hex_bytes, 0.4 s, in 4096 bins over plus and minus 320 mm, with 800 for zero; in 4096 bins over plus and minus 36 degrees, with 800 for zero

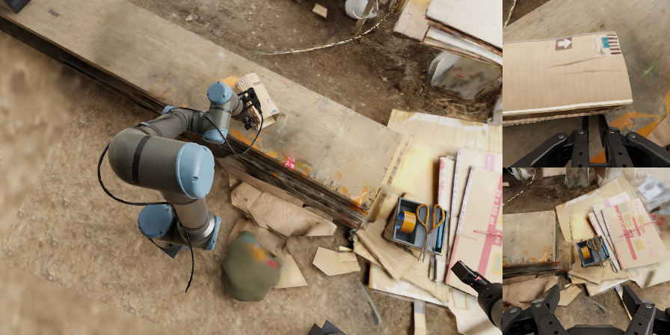R 550 828 -6, 27 87 40, 82 1 -58, 88. L -3 1196 597, 36 92 14, 37 0 -93, 17. Camera 1545, 0 95 31, 100 0 0

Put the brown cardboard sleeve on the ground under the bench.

80080080080080080000088B82D8368A27E8677CF5
